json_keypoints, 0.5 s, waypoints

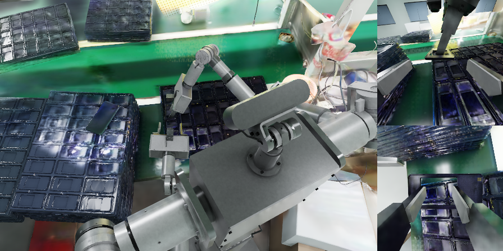R 500 10 166, -2 49 -87, 87 -42 -26, 38. L 438 46 169, 87 -42 -26, -46 -89 -9, 80. Camera -147 253 1211, 46 -23 -86, -45 -89 0
{"right": {"points": [502.8, -48.1, 270.9, 475.0, 22.4, 173.5, 525.2, -2.1, 158.6]}, "left": {"points": [333.5, 96.4, 200.4, 415.0, 1.6, 165.0, 460.6, 90.1, 173.7]}}

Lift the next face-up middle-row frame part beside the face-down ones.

{"right": {"points": [490.0, -43.3, 273.4, 458.6, 29.0, 177.1, 515.8, 0.9, 159.9]}, "left": {"points": [333.5, 96.4, 200.4, 416.5, 4.5, 165.3, 459.0, 87.0, 173.4]}}
